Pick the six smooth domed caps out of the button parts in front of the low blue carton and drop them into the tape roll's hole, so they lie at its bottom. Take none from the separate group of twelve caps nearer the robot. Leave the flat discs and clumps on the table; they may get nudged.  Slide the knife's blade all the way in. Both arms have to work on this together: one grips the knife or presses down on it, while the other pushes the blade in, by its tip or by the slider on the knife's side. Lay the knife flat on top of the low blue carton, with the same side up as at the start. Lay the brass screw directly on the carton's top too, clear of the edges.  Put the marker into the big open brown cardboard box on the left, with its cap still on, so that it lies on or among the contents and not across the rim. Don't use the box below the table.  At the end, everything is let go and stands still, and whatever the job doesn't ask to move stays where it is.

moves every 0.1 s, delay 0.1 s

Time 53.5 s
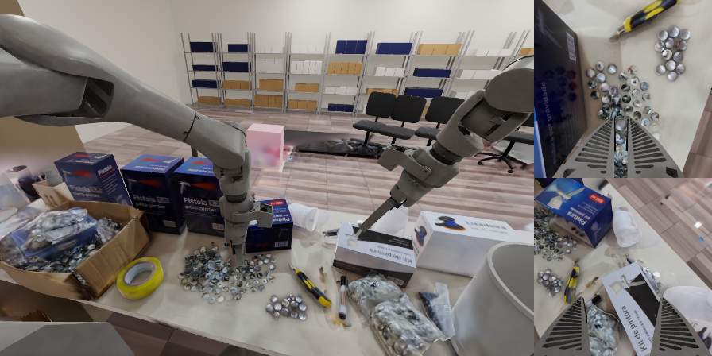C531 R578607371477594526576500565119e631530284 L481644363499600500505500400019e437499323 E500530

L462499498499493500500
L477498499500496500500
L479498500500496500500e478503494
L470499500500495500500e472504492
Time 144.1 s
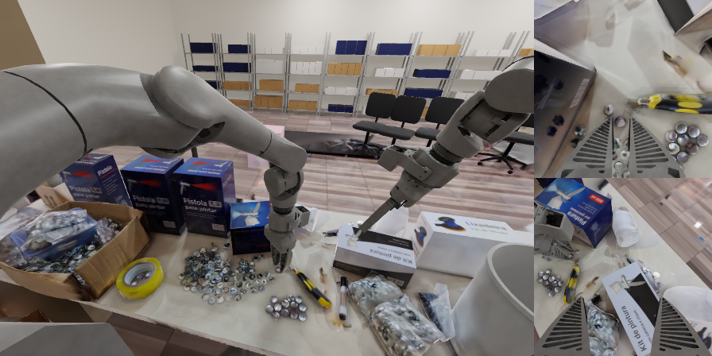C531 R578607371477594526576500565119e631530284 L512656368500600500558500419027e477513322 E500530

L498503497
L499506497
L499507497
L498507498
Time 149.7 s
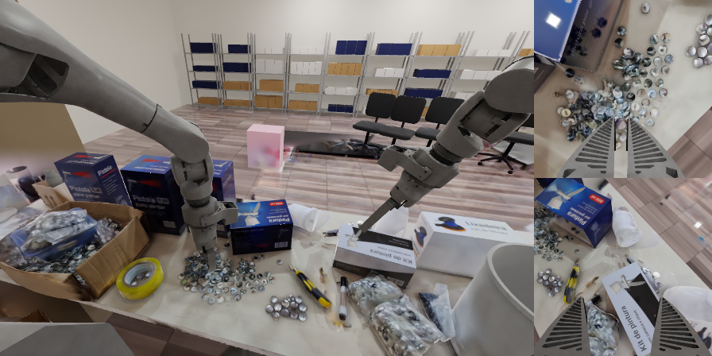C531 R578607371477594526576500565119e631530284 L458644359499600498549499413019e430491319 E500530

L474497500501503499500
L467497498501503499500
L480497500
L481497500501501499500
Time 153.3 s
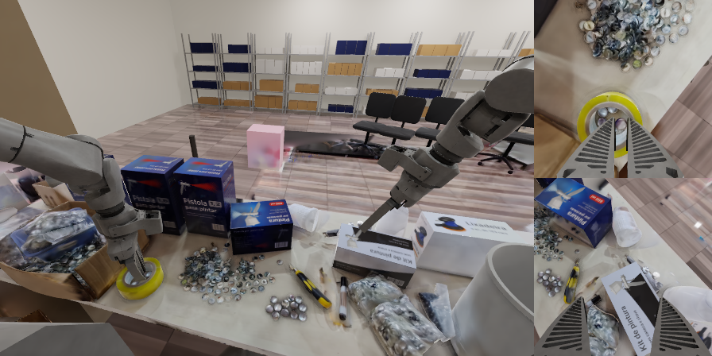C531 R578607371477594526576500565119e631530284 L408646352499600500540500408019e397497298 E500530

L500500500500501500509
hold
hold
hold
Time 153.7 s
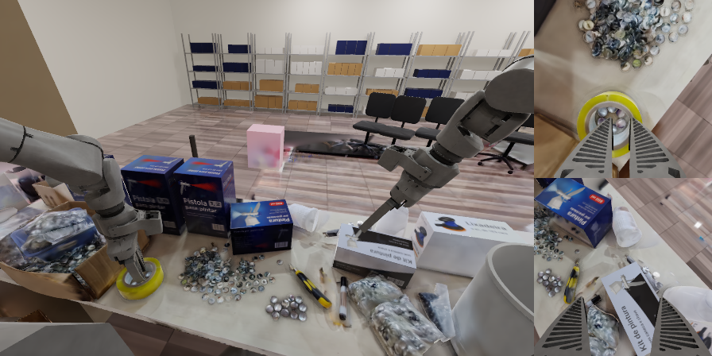C531 R578607371477594526576500565119e631530284 L408647352499600499539500408028e397497298 E500530

hold
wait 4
L509493504
L518486508
L524483512501493499500
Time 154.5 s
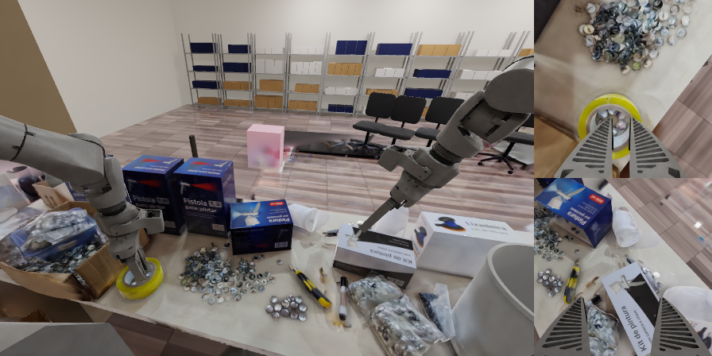C531 R578603365477594527576500564119e630526277 L410641348499600500538500408028e396492293 E500530

L525486514502487498500
L519494511502483498500
L513501507502481498500
L509504505502480498500
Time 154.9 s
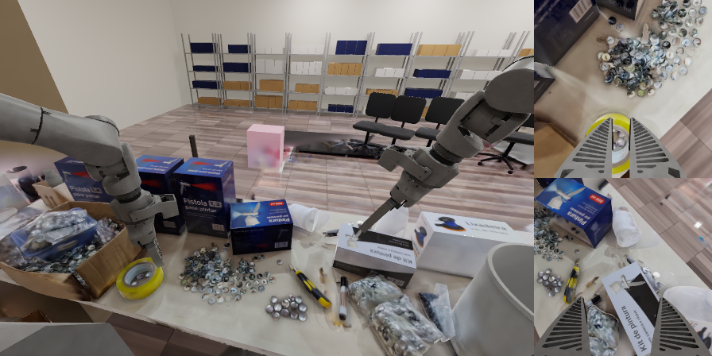C531 R578603365477594527576500564119e630526277 L420636355503600504555502416028e398491295 E500530

L510504505502480498500
L510504505503481498500
L510504505503481497500
L511504505502481497500
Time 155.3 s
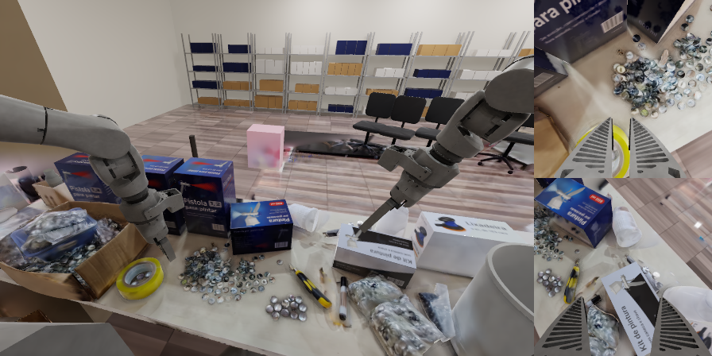C531 R578603365477594527576500564119e630526277 L426636359505599511576504435028e396495295 E500530

L511503507502480497500
L512503509503480497500
L512502509504481497500
L514502509504481497500
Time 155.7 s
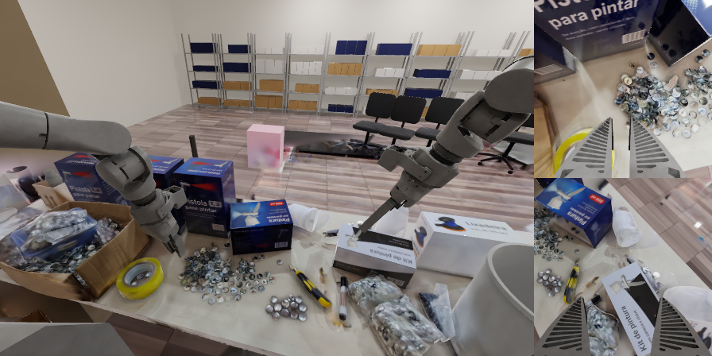C531 R578603365477594527576500564119e630526277 L430636363505598517591502459028e395498294 E500530

L515501509503481497500
L515501510503481497500
L515501510504481497500
L516502509504481496495
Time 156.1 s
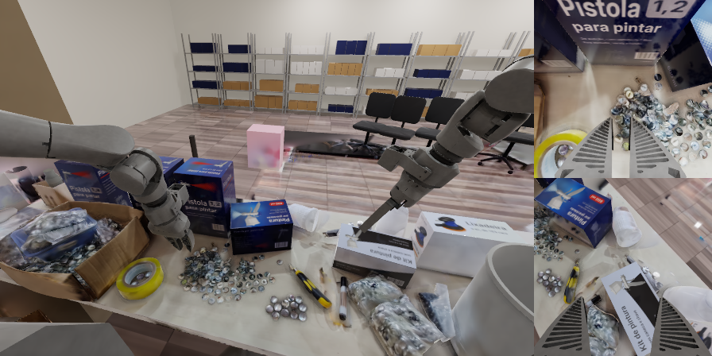C531 R578603365477594527576500564119e630526277 L436636368503597524599500485028e395500295 E500530

L515502509503481496500
L514502508503481497500
L516502508503481497500
L517503508503481496500
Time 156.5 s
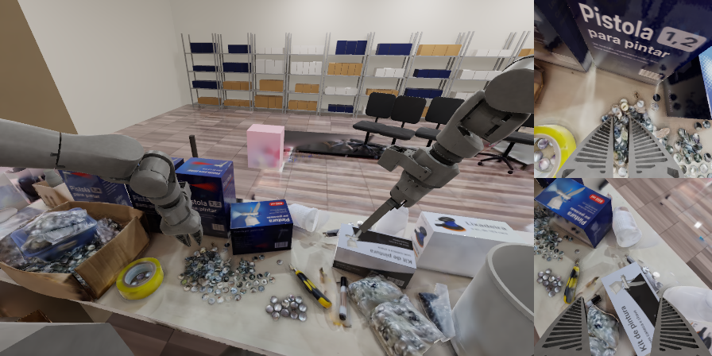C531 R578603365477594527576500564119e630526277 L441635372501595531599495513023e396502296 E500530

L516504509503481497500e515500516
L514512511501487498500e522499522
L512513518501494499500
L509515516501497500500
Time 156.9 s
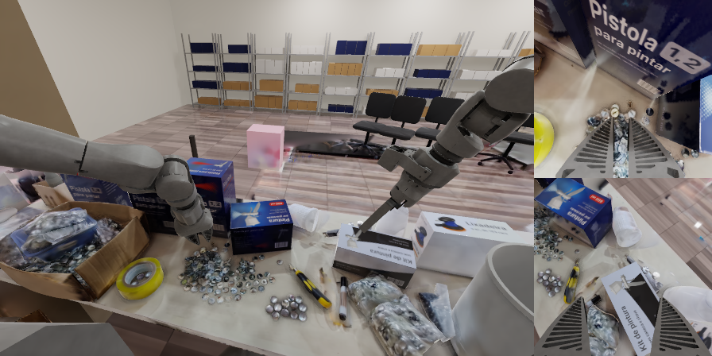C531 R578603365477594527576500564119e630526277 L447638379497594535593490534023e402504303 E500530

L508515510
L507513506499498499500e517501513
L504509502e513498509
L504503506
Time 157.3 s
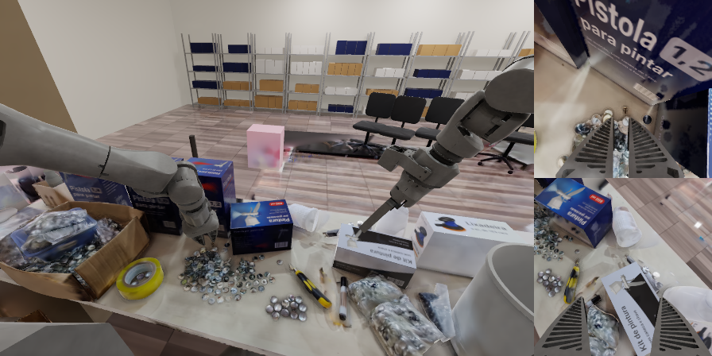C531 R578603365477594527576500564119e630526277 L449643382497594535593490537023e407505308 E500530

L504504506
L503507504
L504507502
L504507501
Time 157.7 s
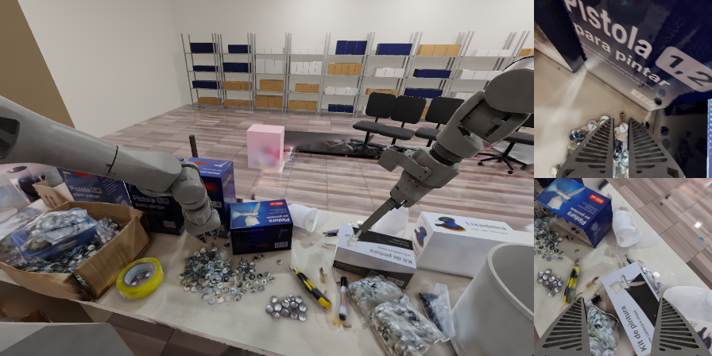C531 R578603365477594527576500564119e630526277 L449644385496593536592490537023e409506309 E500530

L504507500
L504507500
L504505498
L503504497
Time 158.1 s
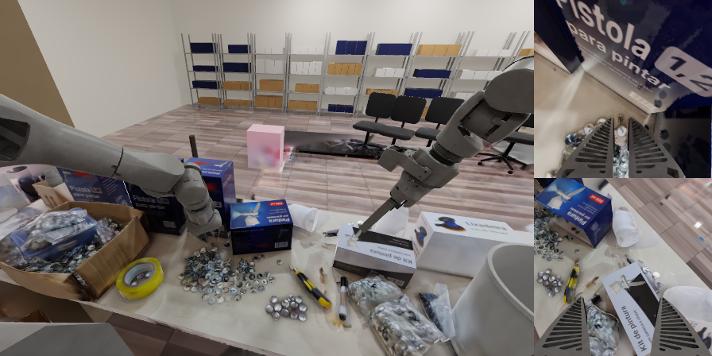C531 R578603365477594527576500564119e630526277 L449646386496593536592490537023e411507310 E500530

L503503496
L503502496
L503502497
L503502497
L502502498
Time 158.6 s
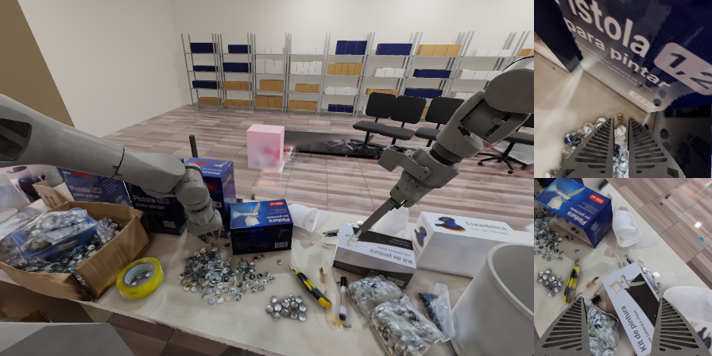C531 R578603365477594527576500564119e630526277 L450646386496593535592490537023e411507311 E500530

hold
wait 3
L497505504500500500495
L495508508500500500495
L495509508
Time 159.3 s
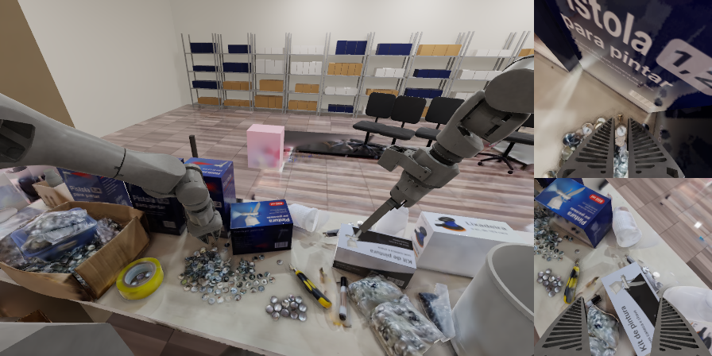C531 R578603365477594527576500564119e630526277 L450648387497594535592490537020e412508311 E500530

L498506505
L499506503
L500506504
L500506503
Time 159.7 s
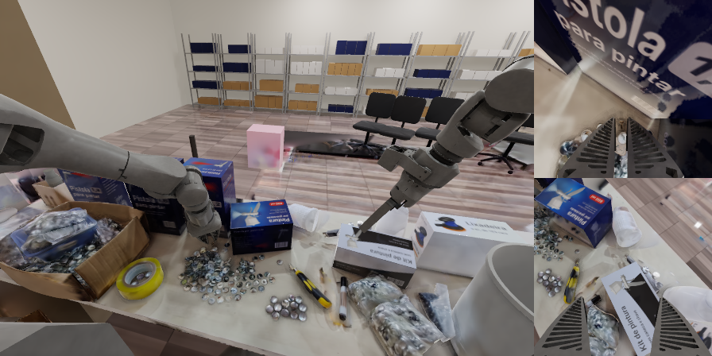C531 R578603365477594527576500564119e630526277 L448650389497594535592490537019e413509312 E500530

L500506502
L500506501
L501505501
L501503501
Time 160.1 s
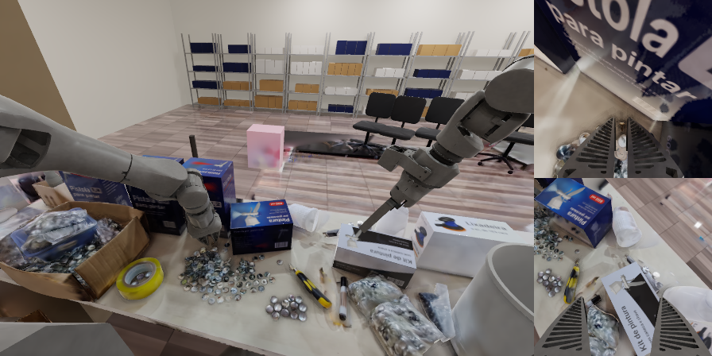C531 R578603365477594527576500564119e630526277 L448653389497594535592490537019e414511313 E500530

L500502501
L500502501
L500502502
L500501502
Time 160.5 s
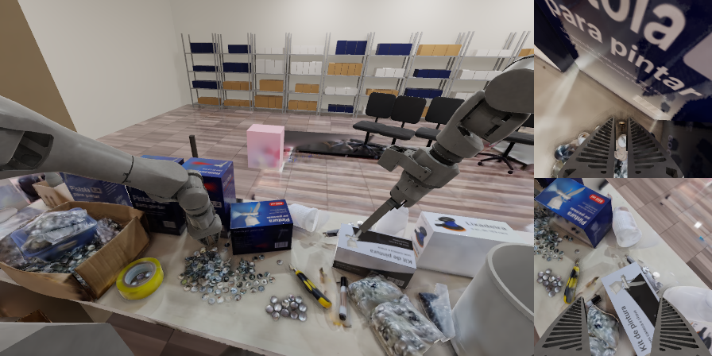C531 R578603365477594527576500564119e630526277 L448654389497594534592490537019e414511313 E500530

hold
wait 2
L500500501500500500495
L500500501500500500495
L500500501500500500493
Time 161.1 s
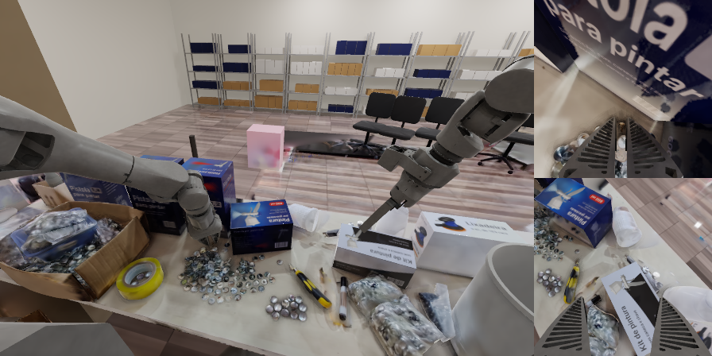C531 R578603365477594527576500564119e630526277 L448654390497594535592490537015e415512313 E500530

L500500500500500500494
L500500500500500500495
L500500500500500500495
L500500500500500500495
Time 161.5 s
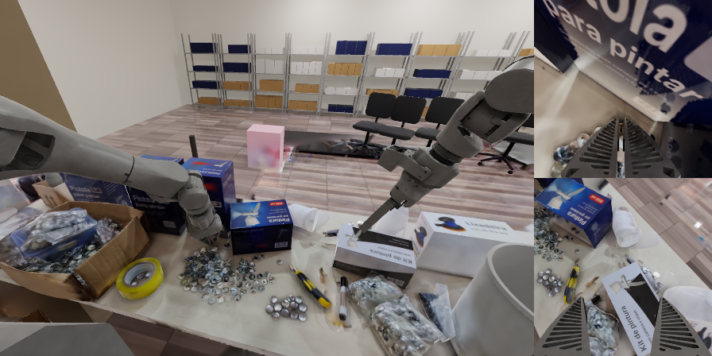C531 R578603365477594527576500564119e630526277 L448654390497594535592490537007e415512313 E500530

L500500500500500500495
L500500500500500500506
hold
hold
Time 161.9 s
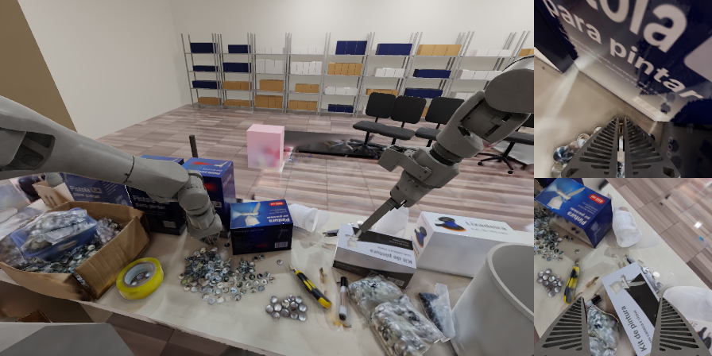C531 R578603365477594527576500564119e630526277 L448654390497594535592490537007e415512313 E500530

hold
R491506498500501500460 L500489499
R483511495500501500460 L500477498
R475515492500501500460 L499468493
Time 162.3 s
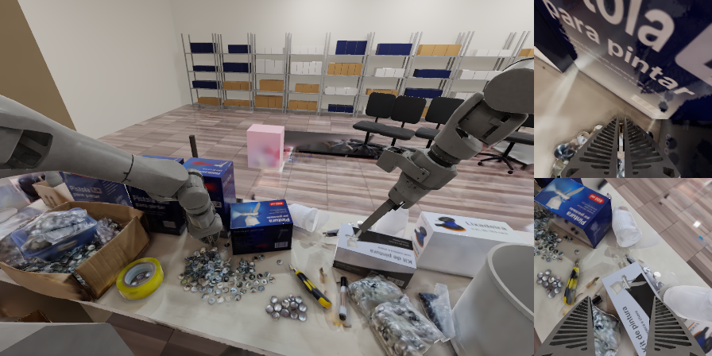C531 R576605364478594527577500563087e630527277 L449651389497594535592490537007e414510313 E500530

R472517491501501500468 L500465488
R472518490501501500476 L500466487
R471520488 L499464492
R470520489500501501500 L499462495
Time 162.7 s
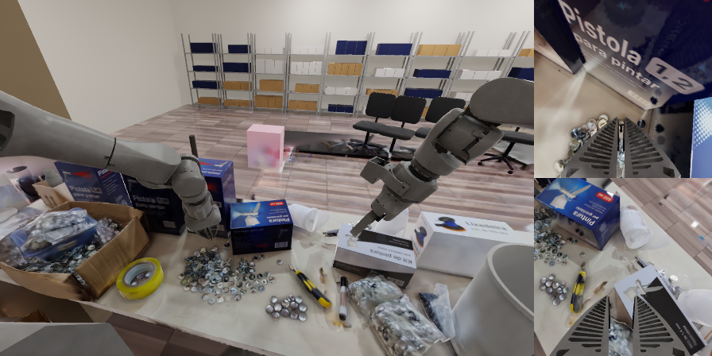C531 R566611361478593529579499562040e629529278 L450639384497594534593490536007e408502308 E500530

R469520489 L500461496
R480513492 L501474498e499479493
R479513492500501500500 L501474498500501500500e501478493
R474517490 L504465500501502500500
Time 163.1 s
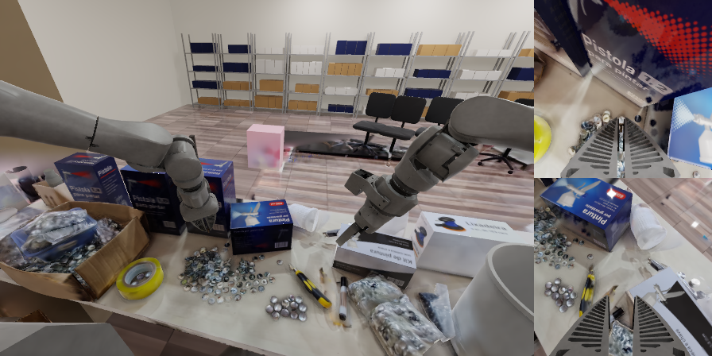C531 R556617358478593530580499560041e628532280 L450627382497594534592490537007e405495304 E500530

R468520487499501501500e495505509 L505460499501503500500
R479513491e497502506 L502475499
R478507497501501501500 L506486501500505500500e505486497
R473513494 L511492500500510500500e508487500
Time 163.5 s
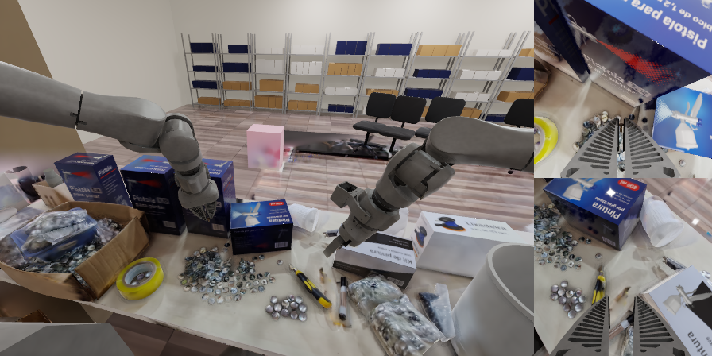C531 R547623355479593530581500559041e626534283 L452616381498594535594490533007e405488300 E500530

R468520486500501501500 L515489504501513500500
R471525488 L514494505501514501500
R475530490 L515498505500515501500
R482526494 L513500504500512501500
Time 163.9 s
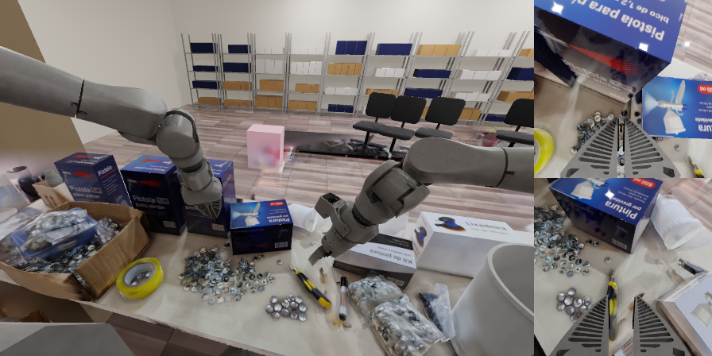C531 R536631352478593531582500557041e623538287 L458613382505594535598489515007e407484300 E500530

R488523497 L514502503500514501500
R491522499 L518502504500518500500
R495514498 L519503503499519500500
R498506498 L518503503499519501500
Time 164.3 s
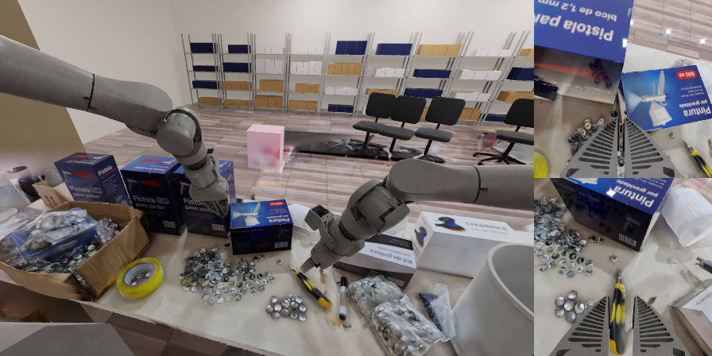C531 R532639351478593531582500558041e620543289 L465613384513593533599489493007e411484303 E500530

R500502500 L519503503500519501500
L519504503500519501500
L519504503500519501500
L519504503499519501500
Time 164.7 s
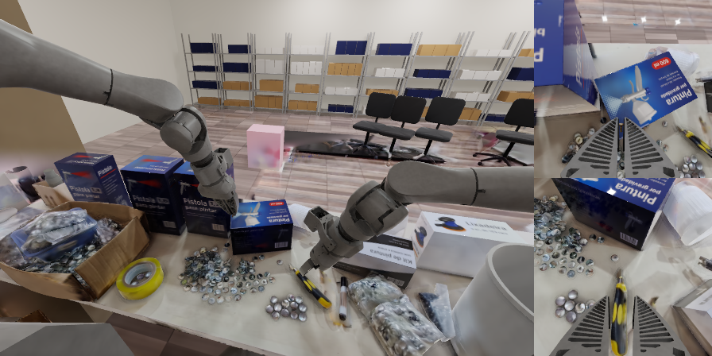C531 R531639351478593531582500558041e620543289 L474614386521593529593490466007e416484307 E500530

L517505502499517501500
L515505502500514501500
L512508503500509500500
Re501494502 L509510505500504500500
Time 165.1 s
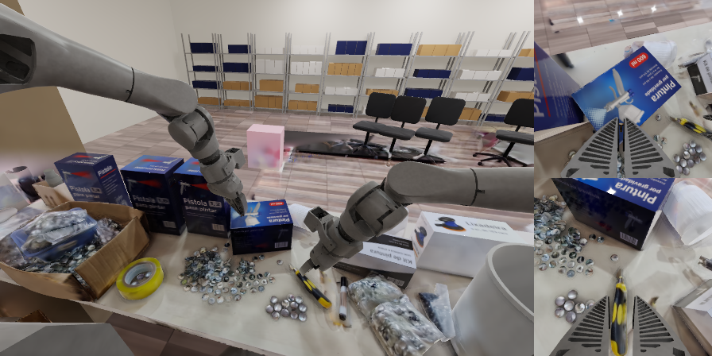C531 R532640351478593531582500558041e620543289 L481615387527593523584490446007e422485310 E500530

Re501493502 L506510504
R499494506 L504505503
R500498501 L504504504e509501504
L504504505e509501504
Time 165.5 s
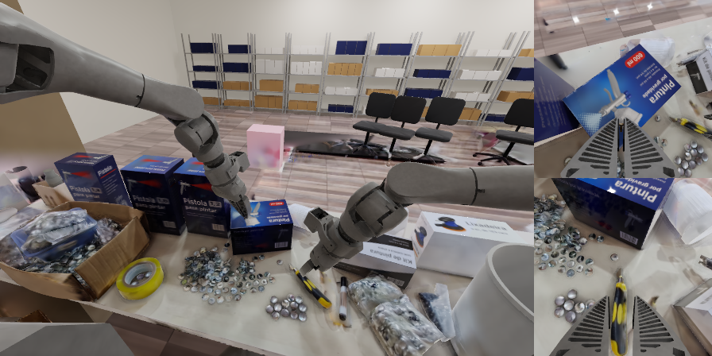C531 R532640351478593531582500557041e620542290 L483618388527594522582490444007e425487312 E500530

L505503505
L505503505
L505505503
L504504502
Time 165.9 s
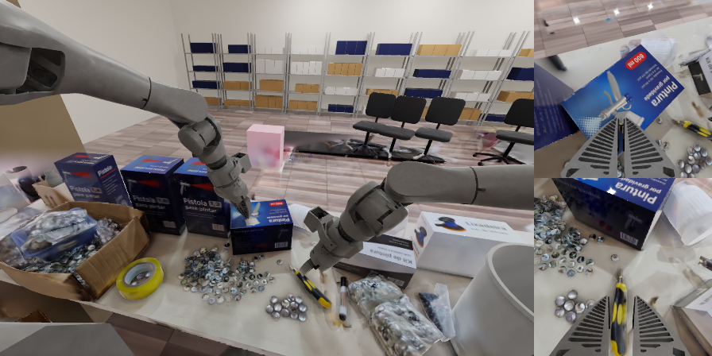C531 R532640351478593531582500558041e620542290 L484620389526594523582490444007e428488314 E500530

L503503501
L502501502500500500514
L501500502500500500510
L501500501500500500505
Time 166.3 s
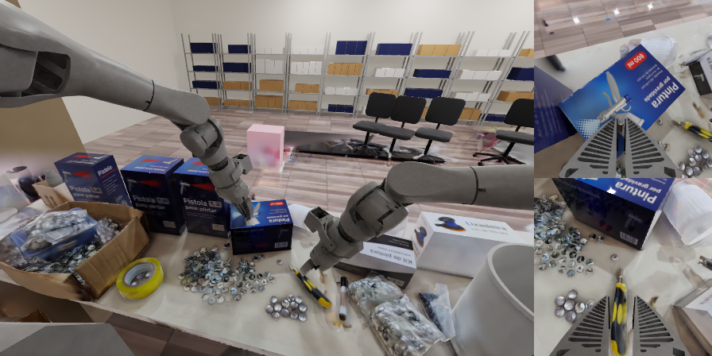C531 R532640351478593531582500558041e620541290 L485621390527594523582490444014e429489314 E500530

hold
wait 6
R498509500 L497491497
R496517500 L495482495
R495522497 L493478496
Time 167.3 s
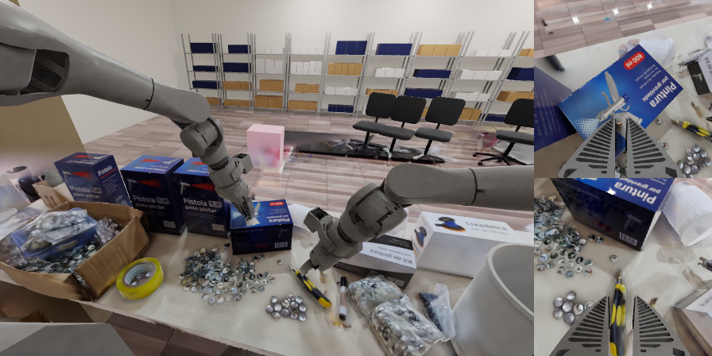C531 R531641351478592532582500558041e620542290 L485619389527594522582490444017e428488313 E500530

R496520497 L493480498
R497514497 L495487499
R499512497 L497494500
R499512498 L498498500
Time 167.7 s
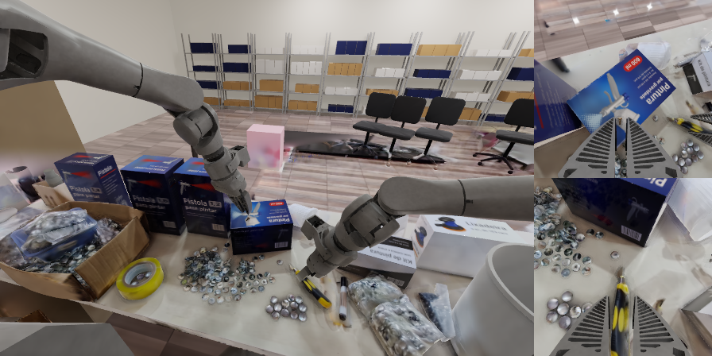C531 R530647351478592531582500558041e618545290 L483613387527594523582490444017e426484311 E500530

R500512498 L498499500
R499509498 L498499500
R499508498
R499508498
